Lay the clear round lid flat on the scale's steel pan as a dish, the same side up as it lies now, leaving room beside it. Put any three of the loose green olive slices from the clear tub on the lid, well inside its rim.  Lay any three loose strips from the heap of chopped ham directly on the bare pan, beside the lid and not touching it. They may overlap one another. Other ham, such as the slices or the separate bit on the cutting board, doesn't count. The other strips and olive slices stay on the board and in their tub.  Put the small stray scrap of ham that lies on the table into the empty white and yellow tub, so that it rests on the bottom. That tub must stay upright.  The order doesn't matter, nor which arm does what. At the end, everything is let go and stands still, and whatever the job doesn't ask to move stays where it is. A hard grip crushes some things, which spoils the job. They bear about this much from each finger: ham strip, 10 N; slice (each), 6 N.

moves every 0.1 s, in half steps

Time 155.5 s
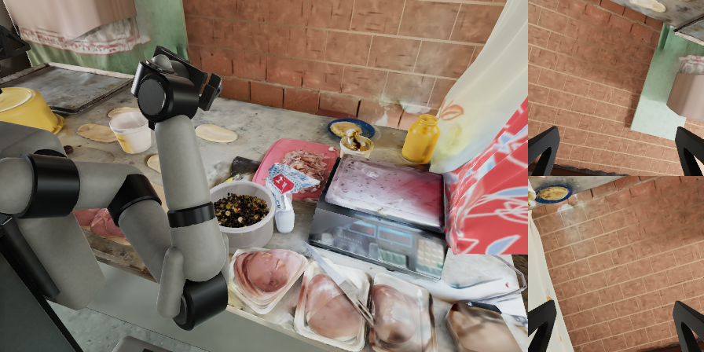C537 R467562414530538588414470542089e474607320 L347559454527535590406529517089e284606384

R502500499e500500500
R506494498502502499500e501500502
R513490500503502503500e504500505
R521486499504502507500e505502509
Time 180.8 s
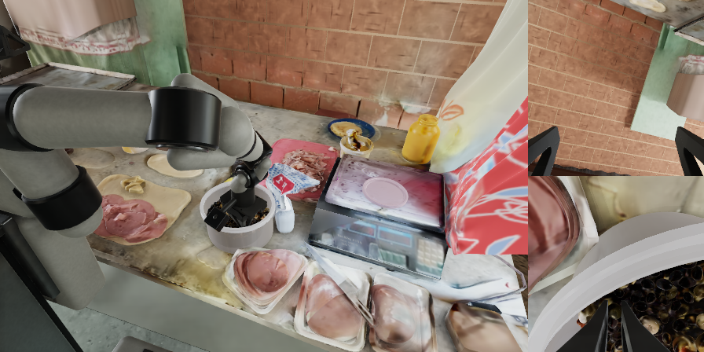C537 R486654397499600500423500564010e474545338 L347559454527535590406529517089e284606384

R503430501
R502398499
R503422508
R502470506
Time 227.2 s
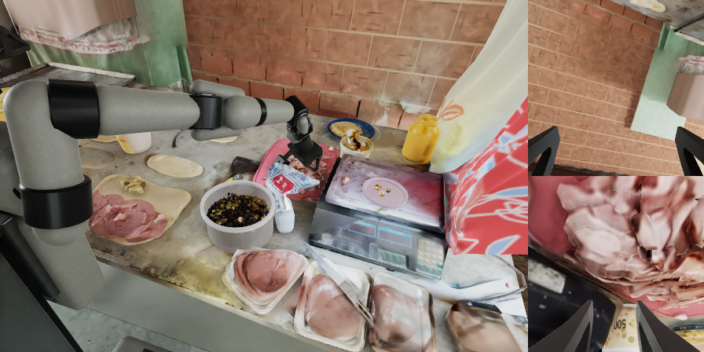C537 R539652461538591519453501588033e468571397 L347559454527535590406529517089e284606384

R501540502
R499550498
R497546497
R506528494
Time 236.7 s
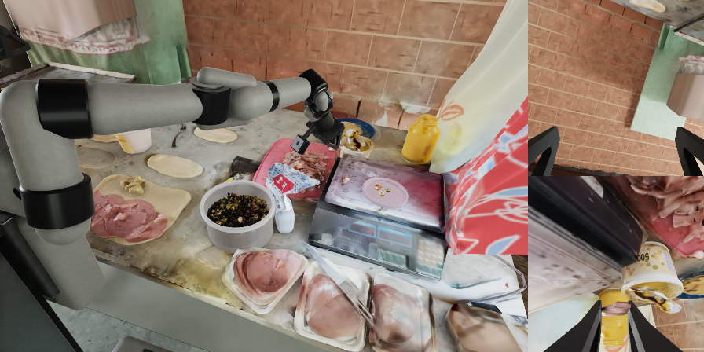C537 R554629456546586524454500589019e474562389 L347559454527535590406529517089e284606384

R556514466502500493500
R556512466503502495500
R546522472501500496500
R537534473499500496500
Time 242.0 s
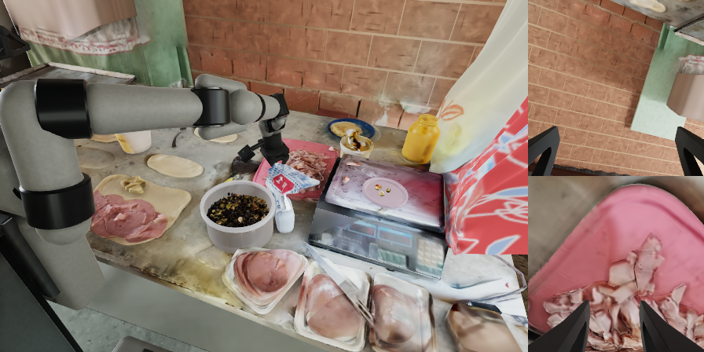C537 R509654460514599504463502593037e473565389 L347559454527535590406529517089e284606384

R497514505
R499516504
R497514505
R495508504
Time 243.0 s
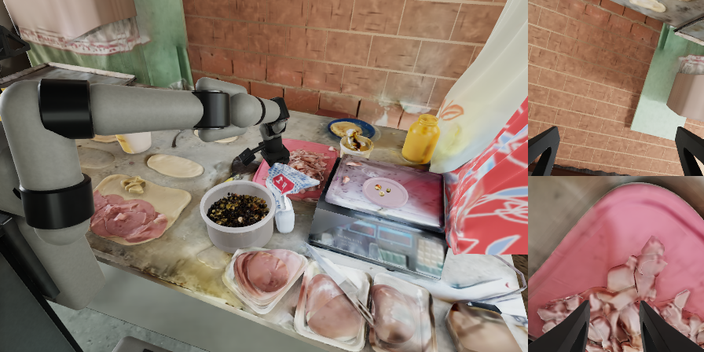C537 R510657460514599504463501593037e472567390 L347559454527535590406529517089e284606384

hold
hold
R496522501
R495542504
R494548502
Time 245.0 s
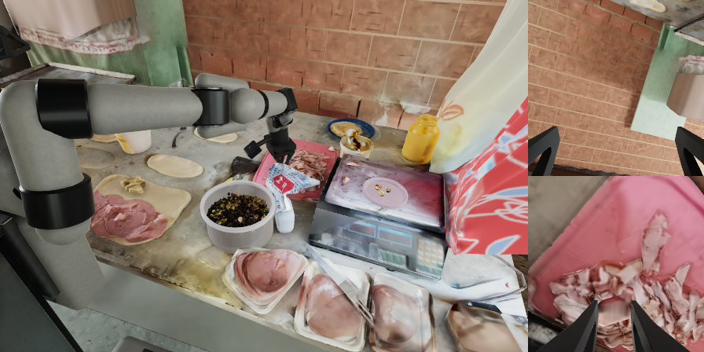C537 R515647459513599505462501592025e472564389 L347559454527535590406529517089e284606384

R529428492
R512472498
hold
R496504499
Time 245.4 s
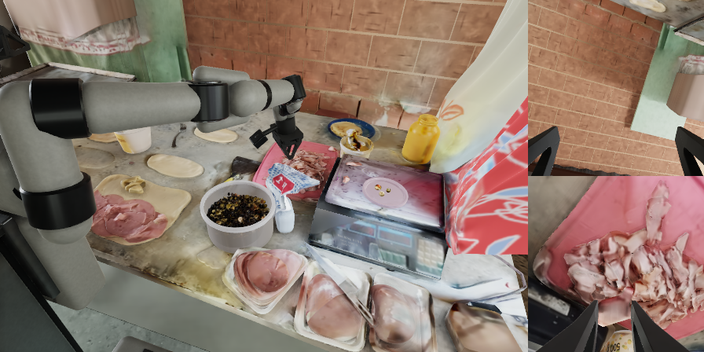C537 R518640459514599506463499593025e472561388 L347559454527535590406529517089e284606384

hold
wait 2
R522488491501500496500
R547478478504500492500
R567472467504502488500
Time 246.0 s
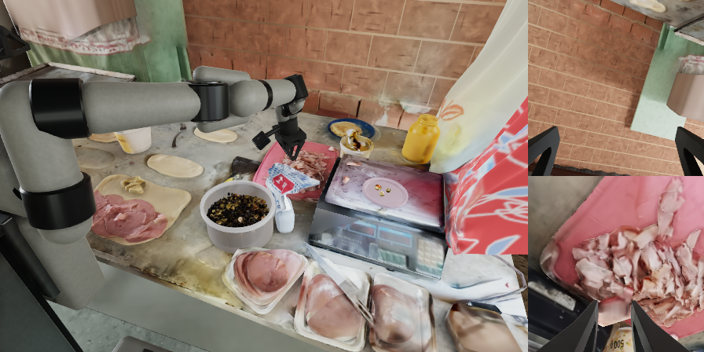C537 R522639456517598505462501592025e472561388 L347559454527535590406529517089e284606384

R571468468506502487500
R570468468506502487500
R565468472507500489500
R566474470505500490500
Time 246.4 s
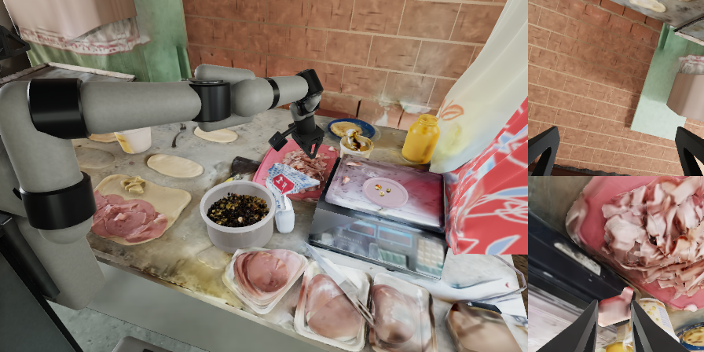C537 R536633451525596509462501592025e474559386 L347559454527535590406529517089e284606384

R567480467505502490500
R566496463504502488500
R564500464504500488500
R570500462504502488500
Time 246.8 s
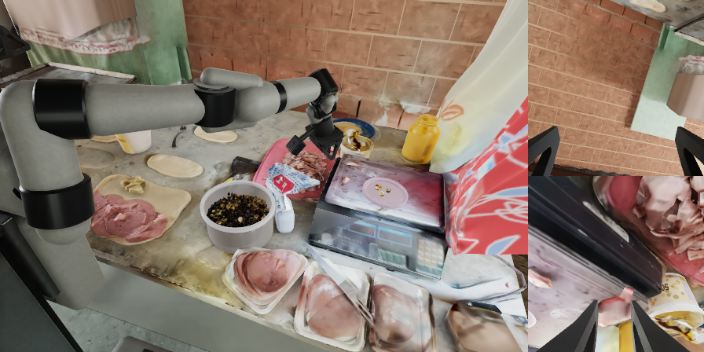C537 R549630445533594513463501593025e476561385 L347559454527535590406529517089e284606384

R568502465505500490500
R558516466503500491500
R555528463501500491500
R533538478
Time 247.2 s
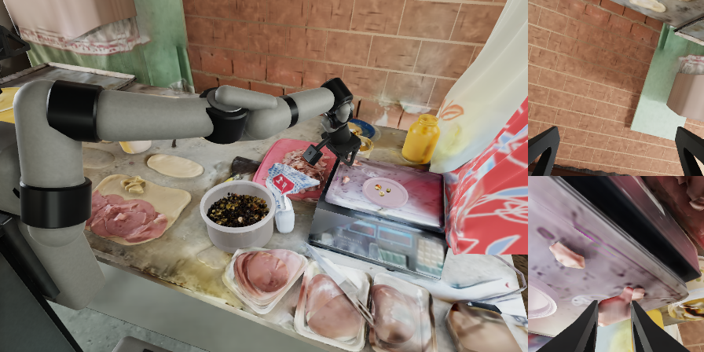C537 R560633439539591515462500593025e481565381 L347559454527535590406529517089e284606384

R511542490
R501526497500500500515
R501510502502500499515
R499498504502500499510
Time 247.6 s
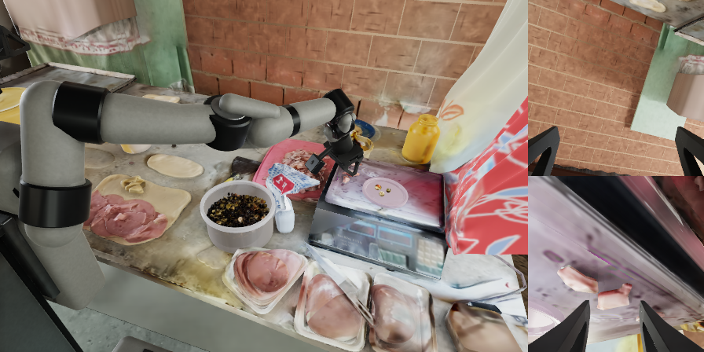C537 R561638437539591514463501593038e482568380 L347559454527535590406529517089e284606384

R502494506
R502494506
R501496504
hold
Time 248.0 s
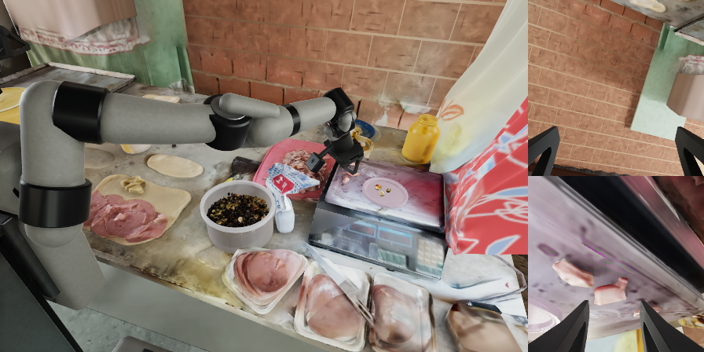C537 R561637438539591515463500593038e482567380 L347559454527535590406529517089e284606384

R494486502
R491470503
R484434509
R480408511
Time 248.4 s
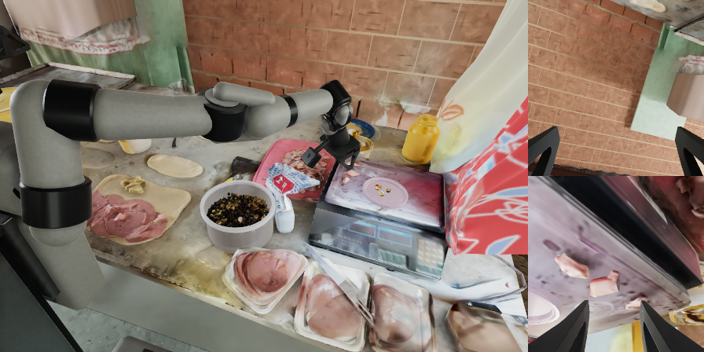C537 R558631439538591515462501593038e480562380 L347559454527535590406529517089e284606384

R477394514e489442472
R474394517e492448469
R487438506
R504474494
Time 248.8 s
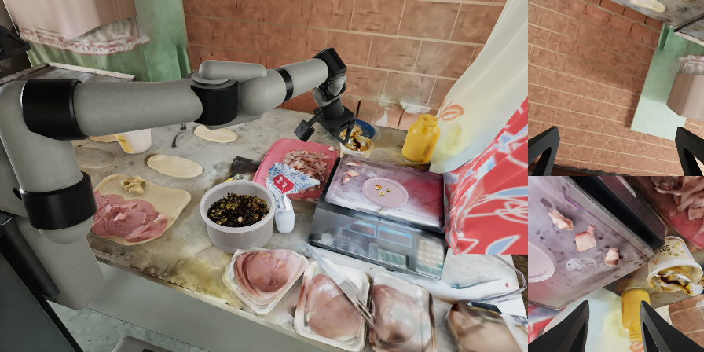C537 R553615443539590518462498592038e478554377 L347559454527535590406529517089e284606384

R505502490
R503504491
R503504491
R504502492
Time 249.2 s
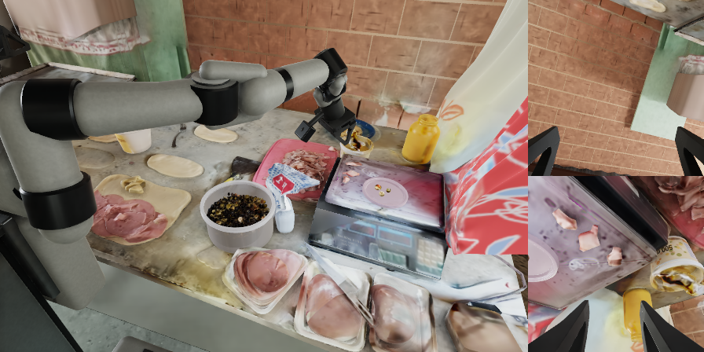C537 R553615442539590517462499593038e478554377 L347559454527535590406529517089e284606384

R504502494
hold
hold
hold
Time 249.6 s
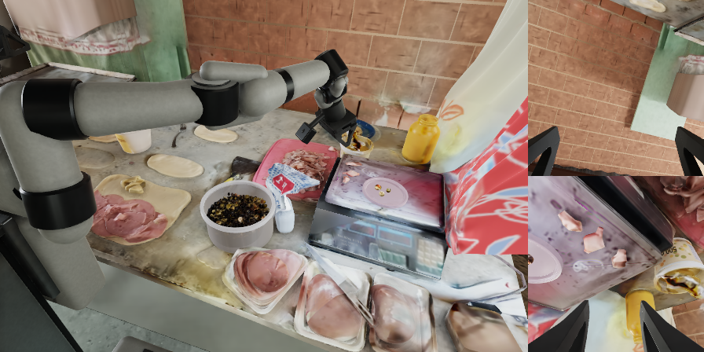C537 R554616441539591516463500593038e478554377 L347559454527535590406529517089e284606384

hold
L505502503498502501500e499496503
L515506508494506500500e495486510
L531512517485512499500e492472520
L547518527478518497500e490458533
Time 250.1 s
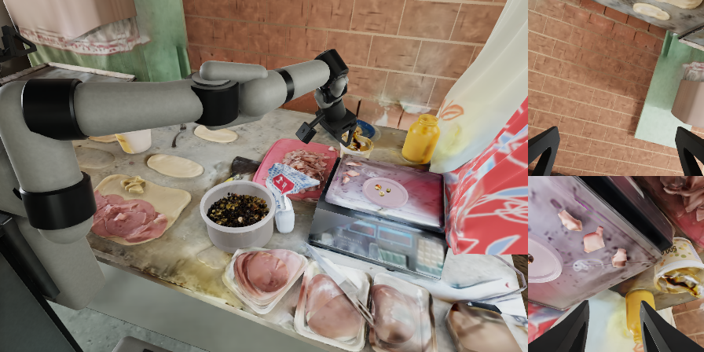C537 R554616441539591516463500593038e478554377 L350561457531540586407530520089e284602387

L562530534472522497500e489446542
L574544539464524499500e492438551
L580558545456522502500e499428561
L589572546452520501500e506422570
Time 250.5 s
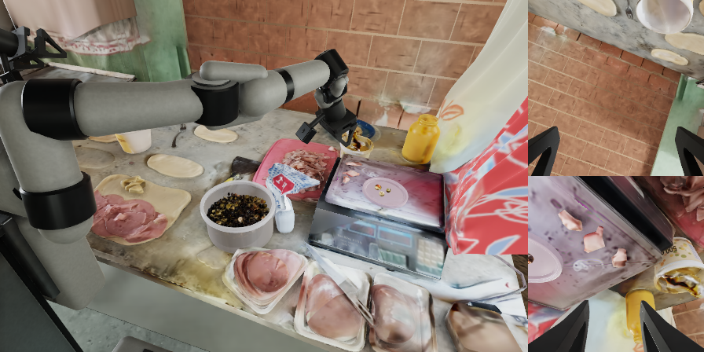C537 R554616441539591516463500593038e478554377 L364570465543560568410536525089e283590397

L594592547449518504500e516422575
L589612546446514508500e528424579
L582622542446506514500e542426583
L574634539449500517500e553432583
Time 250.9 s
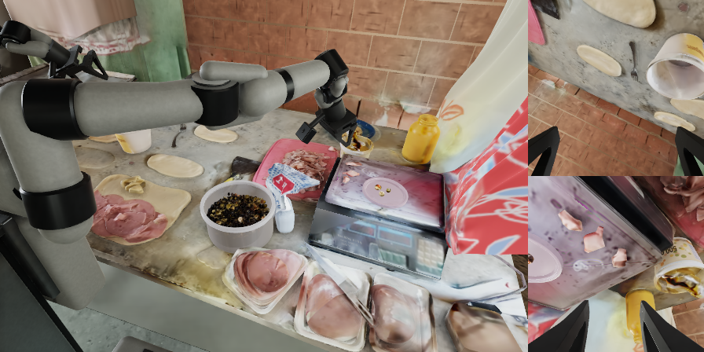C537 R554616441539591516463500593038e478554377 L381591475542582539409539517089e289575412

L560662535448496522500e563442580
L541672528453492524500e568452577
L525660523461488528500e574460570
L508656518468486530500e576468563
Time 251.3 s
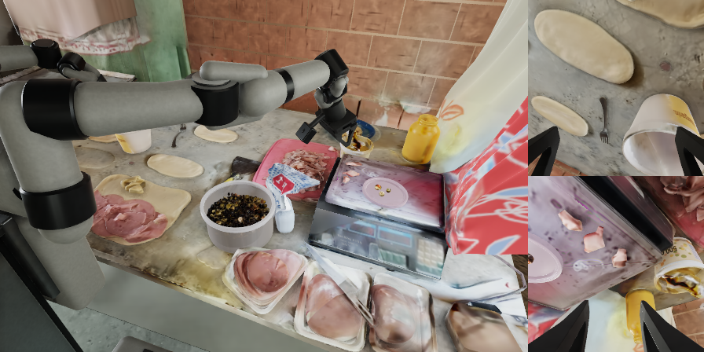C537 R554616441539591516463500593038e478554377 L387623481525596514403525500089e302566427

L496646512474486530500e575478555
L482632510480486528500e570486546
L475610508485488524500e563492538
L475588508488490521500e552496529
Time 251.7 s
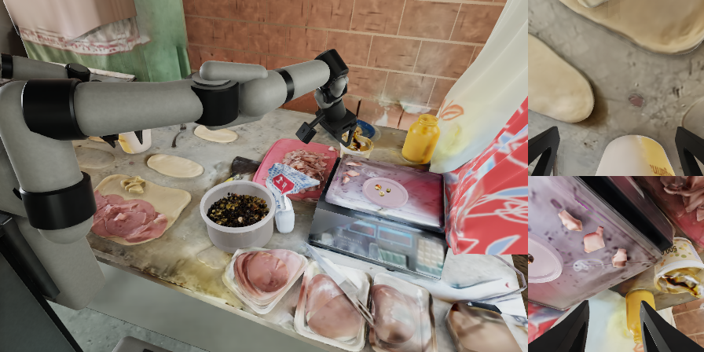C537 R554616441539591516463500593038e478554377 L383647484506600503401506489089e314563435

L480562504493492517500e541498522
L489536504497496509500e525500513
L496516501e510500505
L499506503
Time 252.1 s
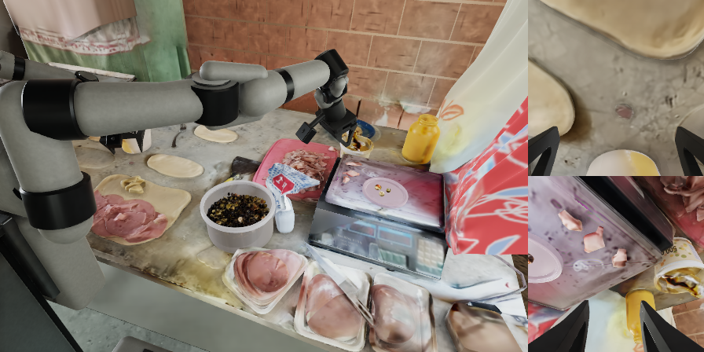C537 R554616441539591516463500593038e478554377 L382653485500600501401500487089e319562437

L498504501
L497504499
L497504499
L497504499
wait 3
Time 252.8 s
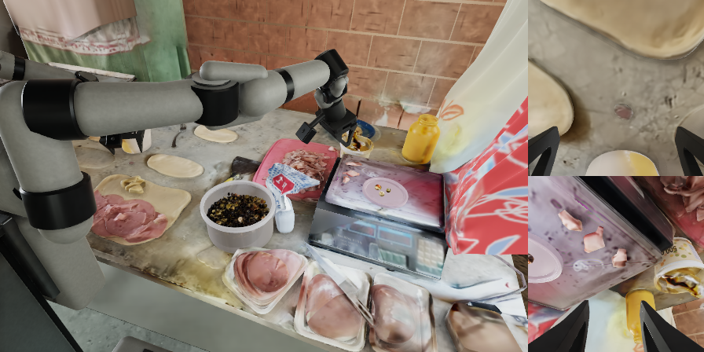C537 R554616441539591516463500593038e478554377 L381654485500600501401500486089e319563438

L495526510501486502460
L489550523503474501460
L486560522503470503461
L492552513503472503481
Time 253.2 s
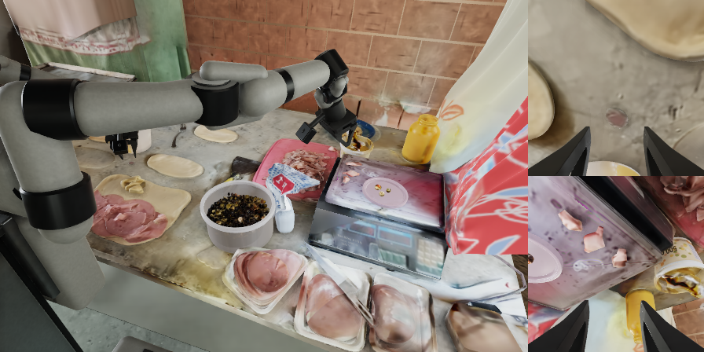C537 R554616441539591516463500593038e478554377 L379662488499600502405499470038e320566439

L499534509504472501500e517500507
L500526506506470500500e516496505
L497518505505484503500
L504510501
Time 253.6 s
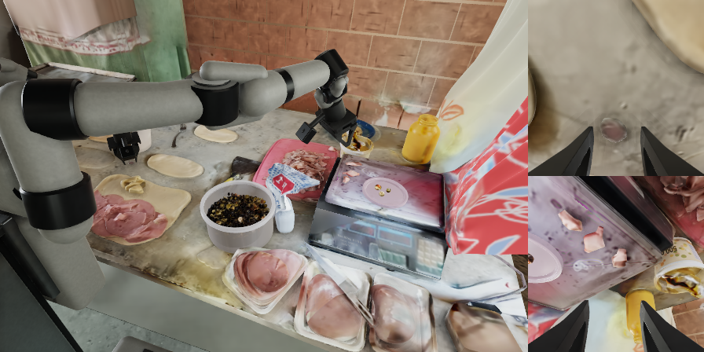C537 R554616441539591516463500593038e478554377 L378668490498600505411500455036e322567440

L505506503
L504506501
L503504501
hold
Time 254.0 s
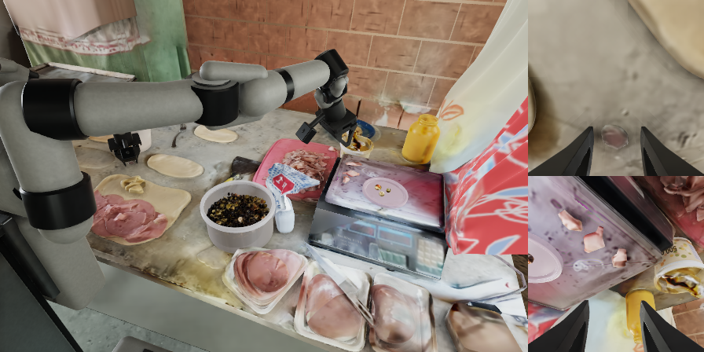C537 R554616441539591516463500593038e478554377 L379669489498600505410500456036e323568440

hold
hold
L503500501500500500481
L502502499500500500481
L499502498500500500489
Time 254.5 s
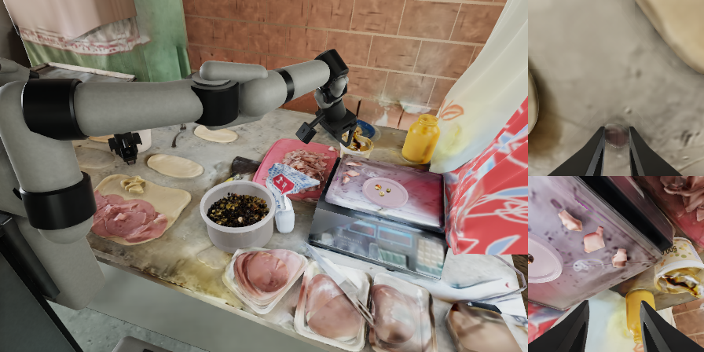C537 R554616441539591516463500593038e478554377 L379669490498600505410500455018e323568440

L497498499e507494502
L497496499e507494502
L496496501
L496490499
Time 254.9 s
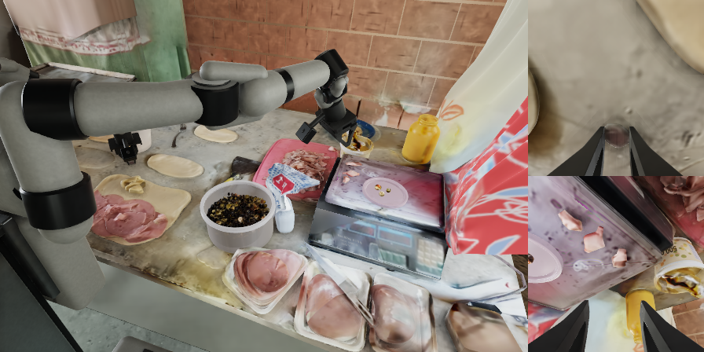C537 R554616441539591516463500593038e478554377 L379669490498600505410501456018e323567440

L496482499
L497442499
L498402501
L499374511
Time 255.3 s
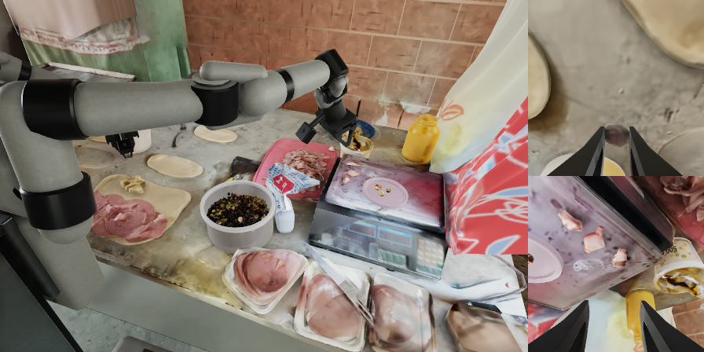C537 R554616441539591516463500593038e478554377 L378658489497600505411500455018e321561438

L503366514
L499374528497496497500
L496382544492492494500
L492390570491488492500
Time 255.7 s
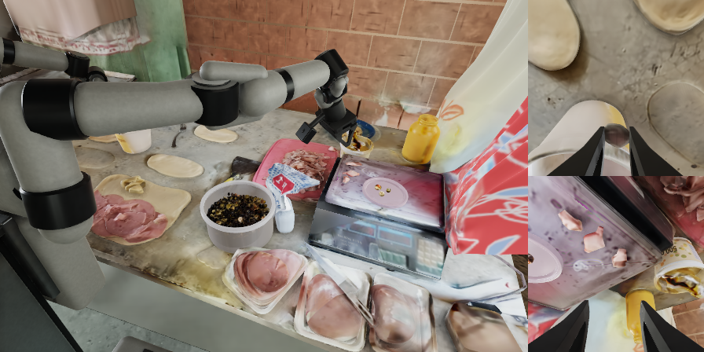C537 R554616441539591516463500593038e478554377 L377636495500600500412500452018e319554435

L493398574489488491500e523508513
L496444544492492496500e516512511
L499490509
L506512485494504502500
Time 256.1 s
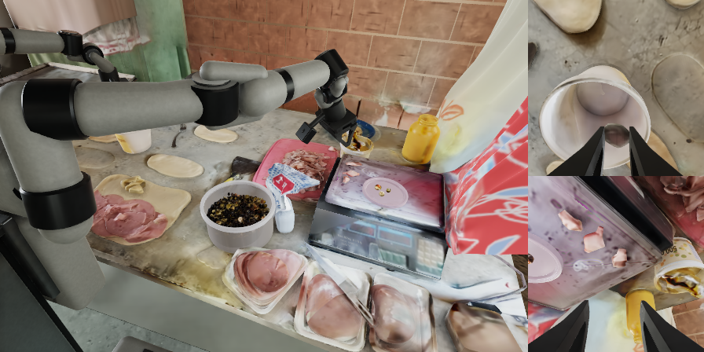C537 R554616441539591516463500593038e478554377 L375625504503600497416500446018e321555436

L506502492
L506494494
L504494494
L503494497
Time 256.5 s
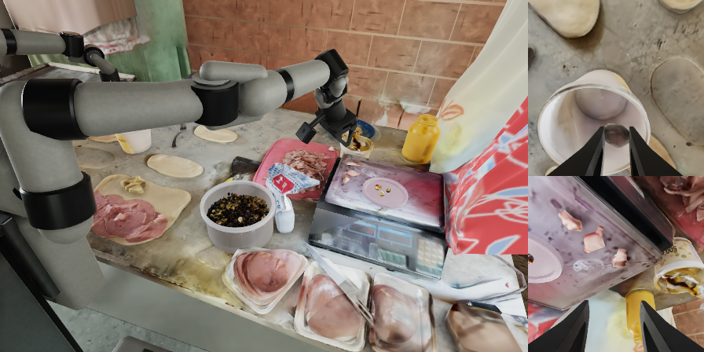C537 R554616441539591516463500593038e478554377 L376626504502600496415500447018e322555437

L502496499
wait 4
L497512524499484498500
L495526548499468496500
L489538561497458499500
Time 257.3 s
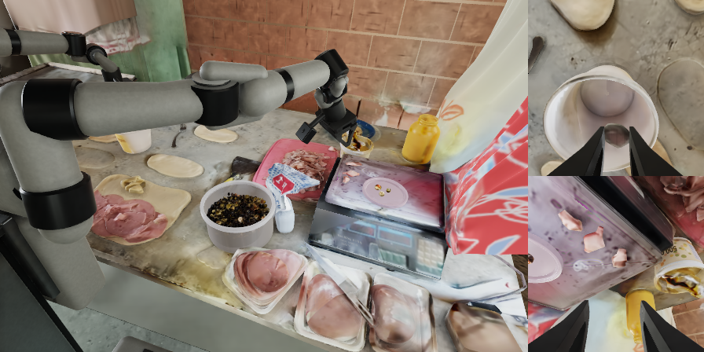C537 R554616441539591516463500593038e478554377 L377626508505600496422501438018e325557438

L489546556496458499500
L488558546496462501500
L490562539496466501500
L493574523498482501500
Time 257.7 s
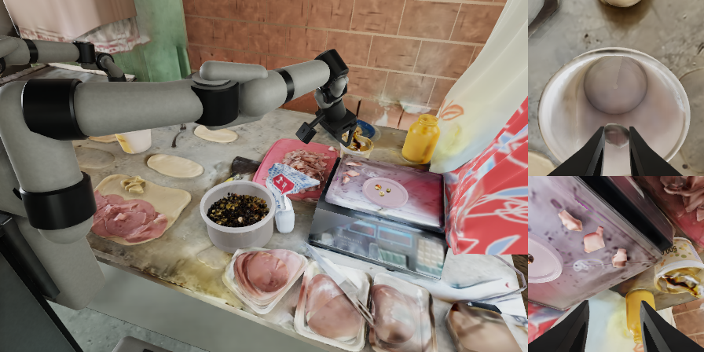C537 R554616441539591516463500593038e478554377 L377635517508600495438501421018e331564442

L494582513501492502500
L494586502
L496586499
L494576500
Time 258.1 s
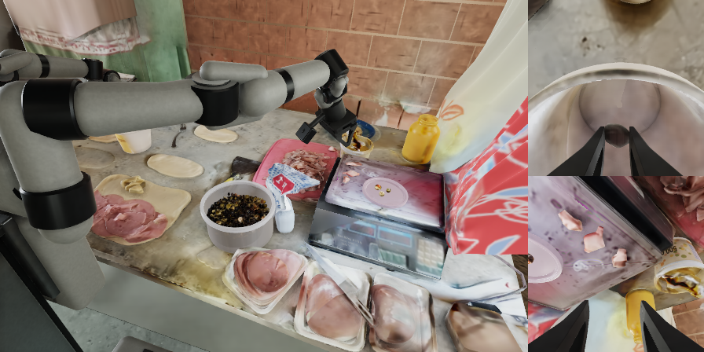C537 R554616441539591516463500593038e478554377 L378650517509599494440501420018e334572444

L492570501
L490554501
L490544501
L496520506501500502509
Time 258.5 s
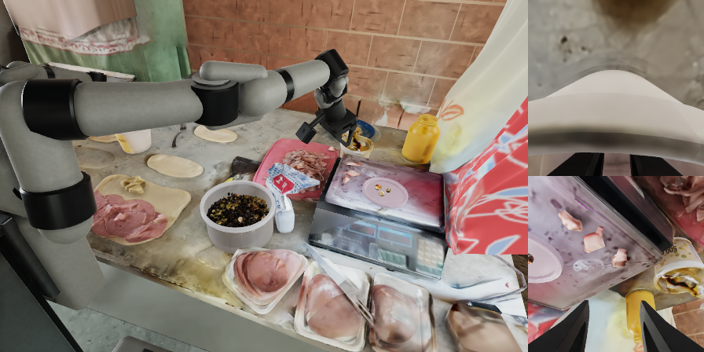C537 R554616441539591516463500593038e478554377 L377660516508599493440499420019e334578444

L494506508503500501509
L495500510503500501507
L496502508
L496504508
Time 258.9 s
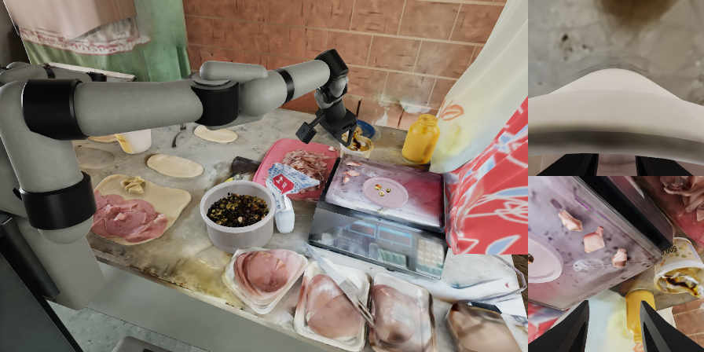C537 R554616441539591516463500593038e478554377 L377660517508599494440500420026e334578444

L496504506
L497488503
L497474503
L499434503
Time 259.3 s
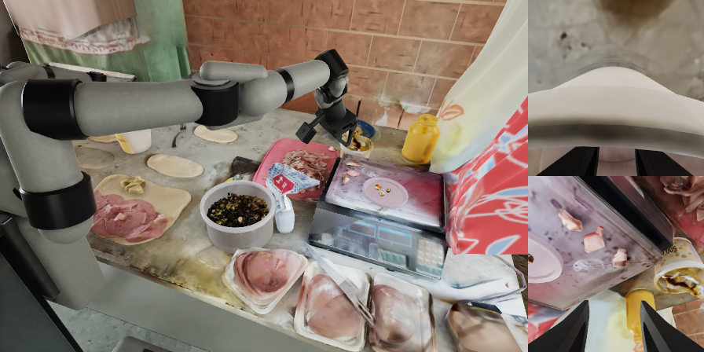C537 R554616441539591516463500593038e478554377 L376658517507600494440499420026e334577444

L501398504
L503376509
L501380508
L502390499
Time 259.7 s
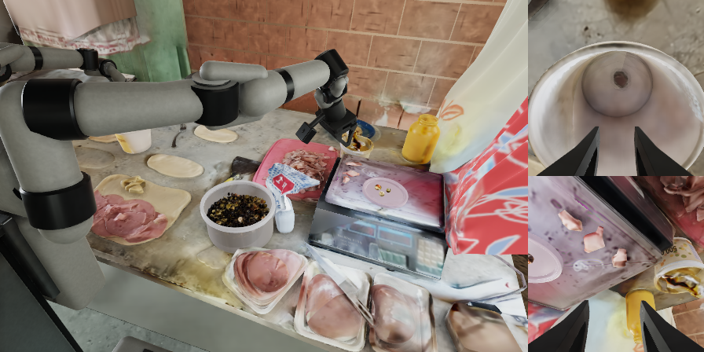C537 R554616441539591516463500593038e478554377 L376637518506600495440500420026e331567443

L501390497
L502428499
L503468501
L503498497
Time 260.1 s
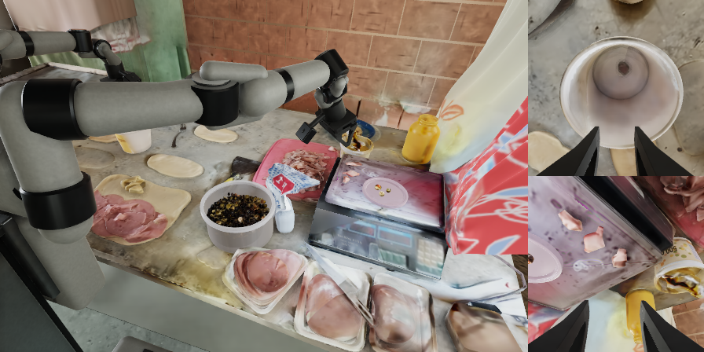C537 R554616441539591516463500593038e478554377 L376624519507600497440502420026e330561441

L499506496
L499504496
L499504496
hold
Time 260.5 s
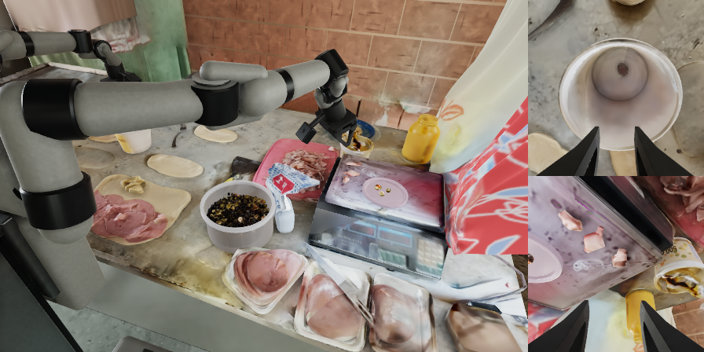C537 R554616441539591516463500593038e478554377 L377625518507600496440501420026e330561441

hold
hold
hold
hold
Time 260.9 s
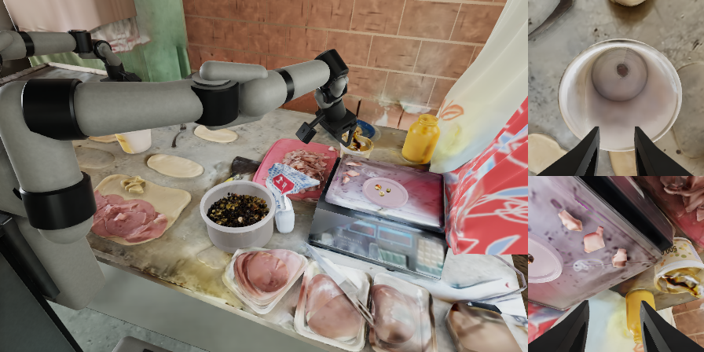C537 R554616441539591516463500593038e478554377 L377625518507600496440501420026e330561441

hold
hold
hold
hold
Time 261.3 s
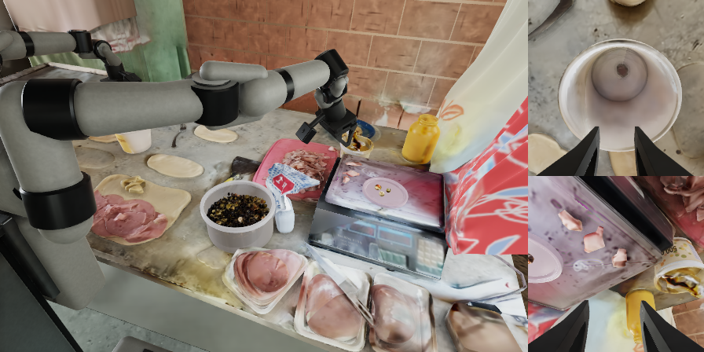C537 R554616441539591516463500593038e478554377 L377625518507600496440501420026e330561441

hold
hold
hold
hold
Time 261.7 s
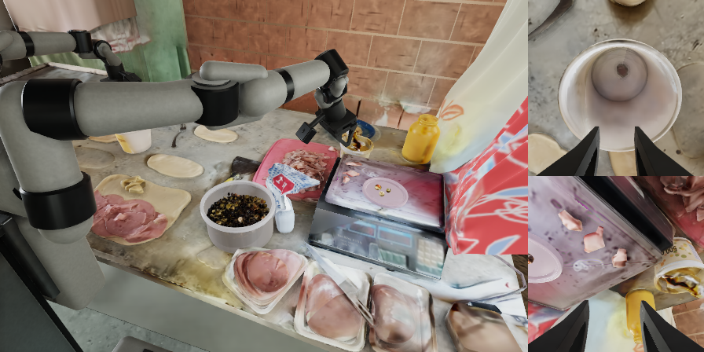C537 R554616441539591516463500593038e478554377 L377625518507600496440501420026e330561441

done
